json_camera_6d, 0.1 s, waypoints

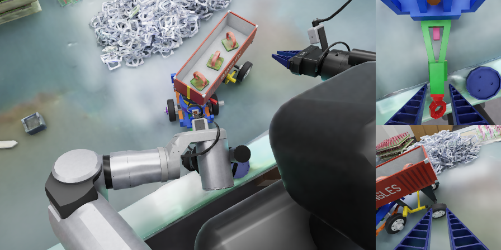R 275 -219 887, -69 -40 61, 72 -49 49, 26. L 45 105 870, -3 9 100, 99 -13 5, 41. Camera 918, 0 -35 -94
{"right": {"position": [0.275, -0.219, 0.887], "rotation": [-0.095, -0.775, -0.624, 0.722, -0.485, 0.493], "gripper": 0.026}, "left": {"position": [0.045, 0.105, 0.870], "rotation": [-0.135, -0.987, 0.083, 0.990, -0.132, 0.046], "gripper": 0.041}}

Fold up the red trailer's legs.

{"right": {"position": [0.274, -0.219, 0.886], "rotation": [-0.095, -0.775, -0.625, 0.722, -0.486, 0.492], "gripper": 0.025}, "left": {"position": [0.045, 0.106, 0.858], "rotation": [-0.126, -0.989, 0.083, 0.991, -0.123, 0.044], "gripper": 0.041}}
